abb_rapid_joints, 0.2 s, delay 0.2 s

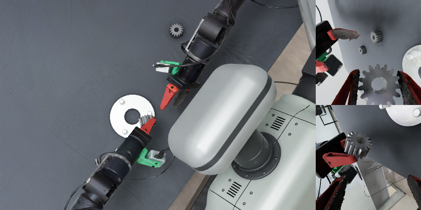R joints 11 128 -39 -25 -29 100, 246 -42 158, -5 87 -50, -27 -49 -83, 68. L joints -9 129 -41 37 32 93, 269 38 137, 5 -85 -53, 11 53 -84, 42. Camera 166 137 1205, 10 -14 -98, -81 -59 0
T_ROB_R: MoveAbsJ [11.1,127.6,-39.3,-25.5,-29.3,99.8], vmax, fine, tool0;
T_ROB_R: g_MoveTo 67.7;
T_ROB_L: MoveAbsJ [-9.4,129.4,-40.7,37.4,31.6,93.3], vmax, fine, tool0;
T_ROB_L: g_MoveTo 42.0;

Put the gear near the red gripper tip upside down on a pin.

T_ROB_R: MoveAbsJ [16.6,132.1,-43.7,-16.5,-37.2,57.7], vmax, fine, tool0;
T_ROB_R: g_MoveTo 67.9;
T_ROB_L: MoveAbsJ [-16.2,135.5,-47.3,32.7,39.3,52.9], vmax, fine, tool0;
T_ROB_L: g_MoveTo 0.0;
